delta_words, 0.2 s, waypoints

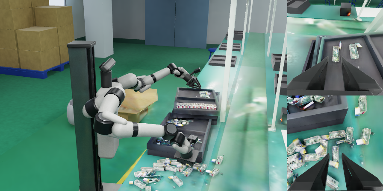R 218 823 1284, 22 88 41, 88 0 -48, 34. L 407 714 2136, 78 59 -20, -25 0 -97, 34. Base. Camera 875, 0 34 94, 100 0 0

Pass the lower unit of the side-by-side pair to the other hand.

R up 1 tipaway 0 close 1 L left 2 up 8 tipaway 0 open 1 B500500500
